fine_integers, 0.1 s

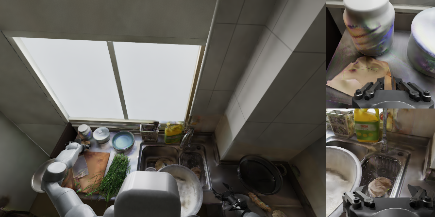R 297 -458 410, 75 30 -59, 38 -92 2, 89. L 652 588 241, 60 8 -80, 14 -99 0, 21. Camera -58 -62 1542, 68 0 -73, 3 -100 3
29740,-45826,40964,-26124,-5289,-13345,8940,65170,58806,24106,-29302,-2003,-9848,2146

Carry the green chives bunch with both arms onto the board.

29740,-45826,40964,-26124,-5289,-13345,8940,65087,59014,23962,-29275,-2053,-9820,2188
